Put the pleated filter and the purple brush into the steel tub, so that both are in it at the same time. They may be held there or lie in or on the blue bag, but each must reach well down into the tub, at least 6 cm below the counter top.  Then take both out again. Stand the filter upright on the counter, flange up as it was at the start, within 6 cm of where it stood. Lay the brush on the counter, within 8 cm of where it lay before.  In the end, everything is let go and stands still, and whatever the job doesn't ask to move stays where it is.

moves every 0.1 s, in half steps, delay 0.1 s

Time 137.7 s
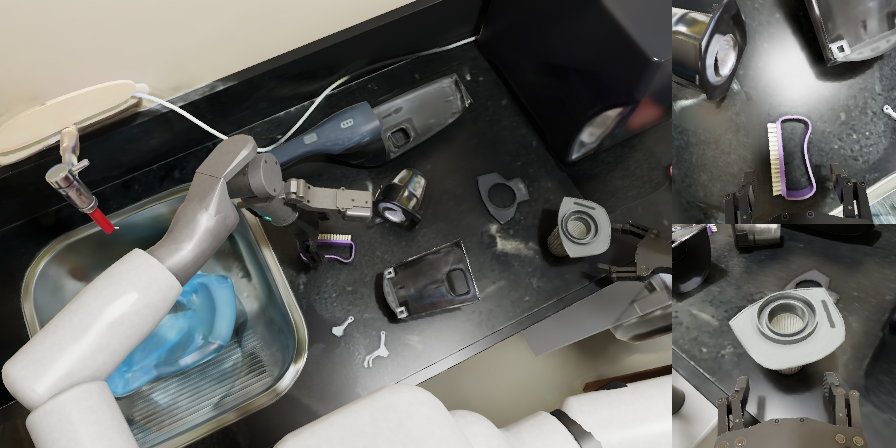C570 R612731325421549536542501591071e633637263 L492733330538592498496500400071e425656265

R520446499 L497470501e503466499
R503468503 L499484502e504470499
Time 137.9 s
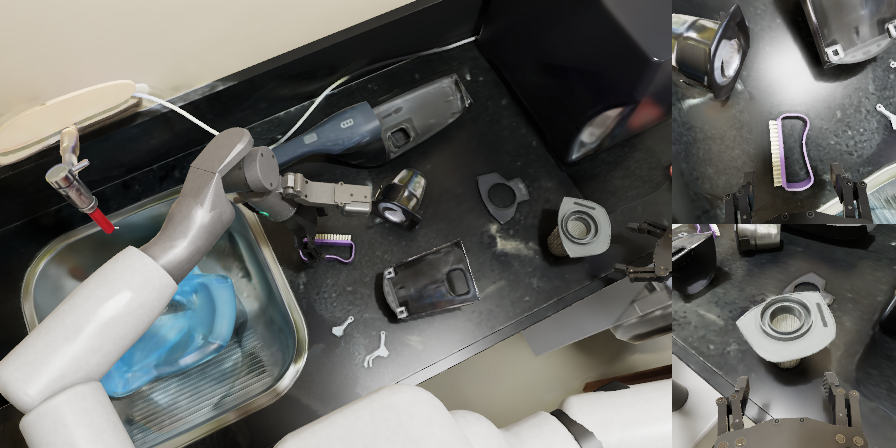C570 R616725324421550536542501591071e633634260 L492729330539592498496500400071e425653264

R495480502 L495494502
R497482501 L498496499
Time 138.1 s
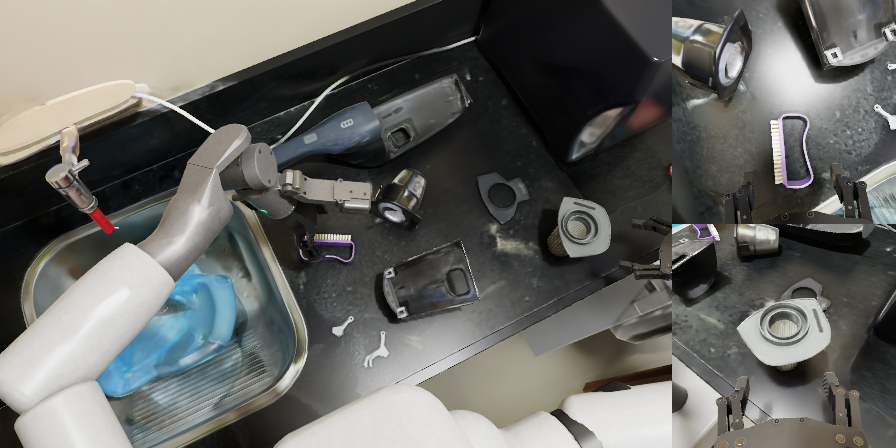C570 R616722324421549537542500591071e633633259 L492728330539592499496500400071e425651264

R500482500 L501494498
R500484500 L501494498
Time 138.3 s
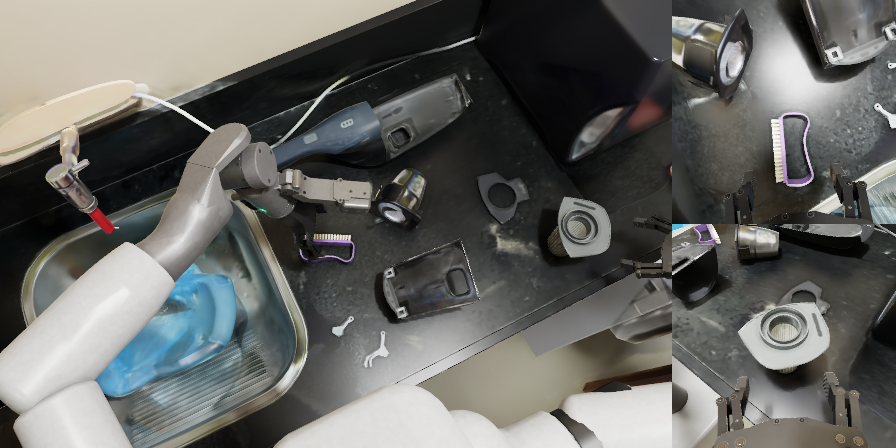C570 R616721324421549537542500591071e633632258 L492727330538592499496500400071e425650264

R499488502 L498494499
R499492502 Le506484500
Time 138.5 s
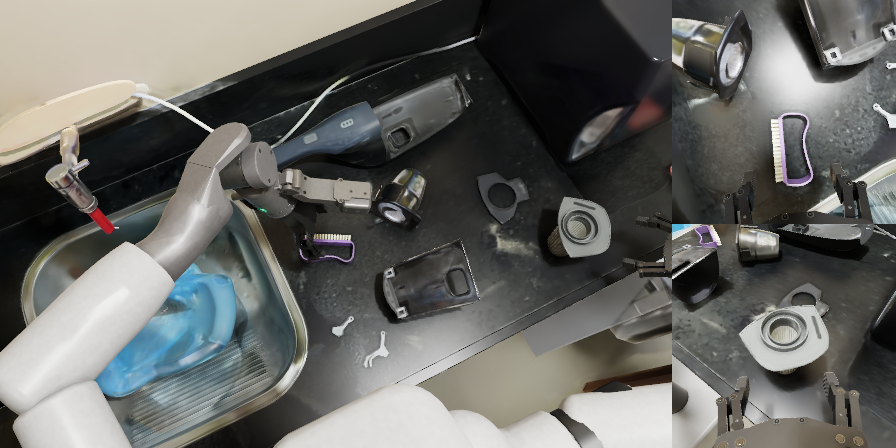C570 R616719324421549537542500591071e632631257 L492727330538592499496500400071e425650264

Le506484502
hold
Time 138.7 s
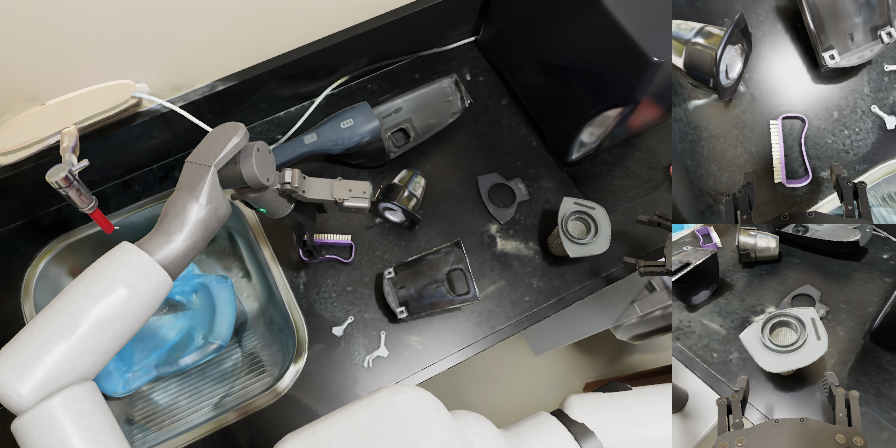C570 R616719324421549537542500591071e632631257 L492726330539592498496500400071e425649264

hold
hold
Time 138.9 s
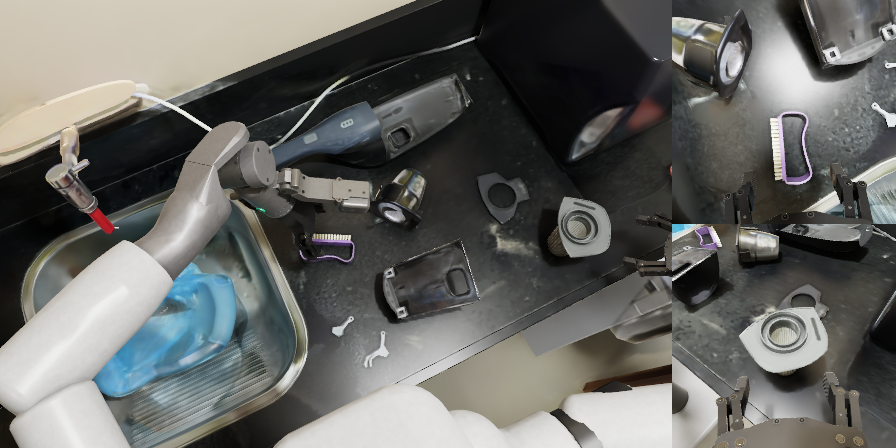C570 R616719324421549537542500591071e632631257 L491726330538592499496500400071e425648264

hold
hold
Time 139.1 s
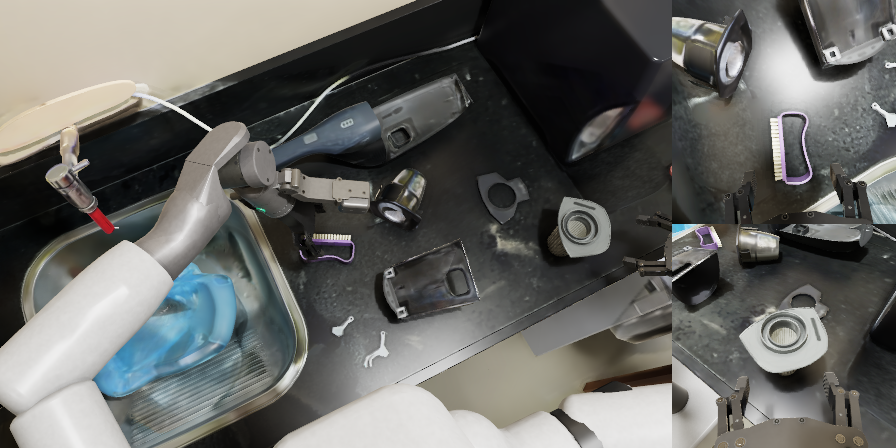C570 R616719324421549537542500591071e632631257 L491726330538592499496500400071e425648264

hold
hold
